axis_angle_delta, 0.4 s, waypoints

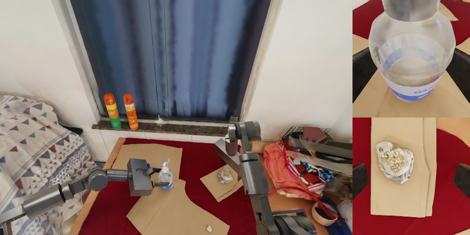R 554 -269 114, 15 -23 -96, -84 -54 -1, 94. L 531 63 93, 28 -82 -50, -95 -32 -1, 68. Base. Camera 55 -2 829, 79 0 -61, 0 -100 -1

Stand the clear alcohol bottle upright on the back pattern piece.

right rotation: 0.30 -0.21 -0.93 0.1
left position: -0.2 -0.2 -0.8; rotation: -0.55 0.78 0.30 0.6; gripper: 9.2
base: 0.0 0.0 0.0
